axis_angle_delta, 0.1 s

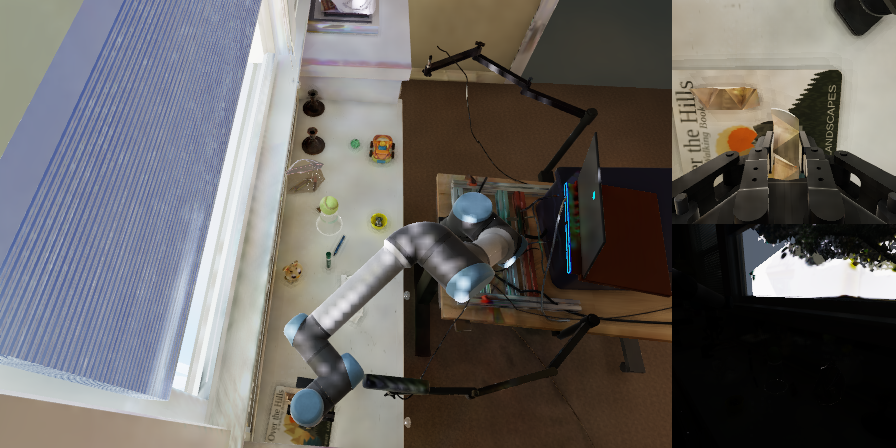R 471 656 63, 0 0 -100, -100 7 0, 21. Camera 397 728 1404, 3 -46 -89, -100 -8 0

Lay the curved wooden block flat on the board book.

position: -0.2 0.6 -2.7; rotation: -0.75 0.66 0.01 0.2; gripper: 0.0
